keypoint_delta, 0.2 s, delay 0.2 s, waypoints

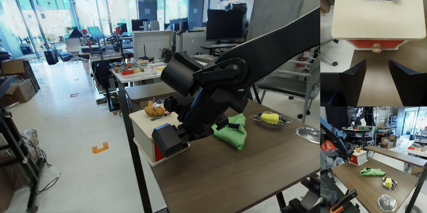R 50 272 321, -24 88 40, 84 -1 54, 41. Camera 365, -2 46 89, 100 4 0

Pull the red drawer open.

R493521511493496503501497507
